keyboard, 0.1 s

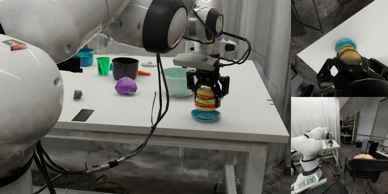R 198 397 1092, 6 100 4, -77 1 64, 71. Camera 442, 0 33 95, 100 0 0

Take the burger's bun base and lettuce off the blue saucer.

> x40
